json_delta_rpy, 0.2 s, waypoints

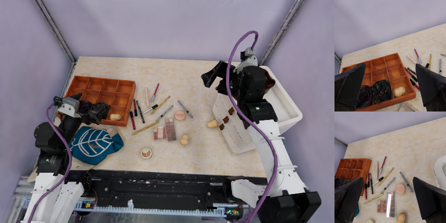R 373 -205 321, 90 32 -31, 13 -86 -50, 90. L 274 258 291, 94 -33 11, -31 -94 -15, 89. Camera -107 -40 894, 50 1 -87, 4 -100 1

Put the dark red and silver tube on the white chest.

{"right": {"position": {"x": 29.1, "y": 51.9, "z": -52.2}, "rotation": {"roll": 0.3, "pitch": 9.8, "yaw": -6.4}}, "left": {"position": {"x": 0.0, "y": 0.0, "z": 0.3}}}
